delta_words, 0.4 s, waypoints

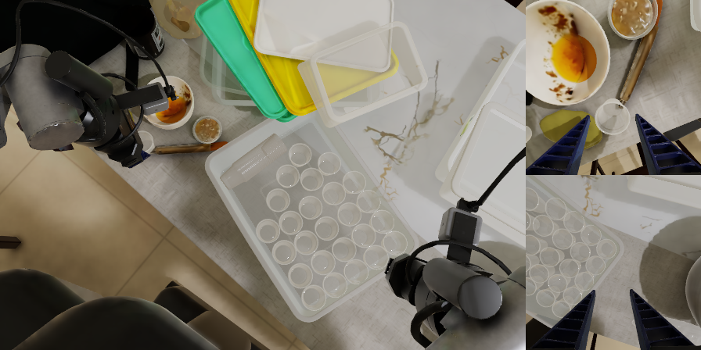R 230 670 1, 8 97 25, 94 0 -33, 46. L -229 776 246, 22 97 11, 43 1 -90, 59. Camera 821, 0 97 23, 100 0 0

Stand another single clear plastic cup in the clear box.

R right 0 tipaway 0 open 1 L left 1 down 8 near 1 tipaway 0 close 21
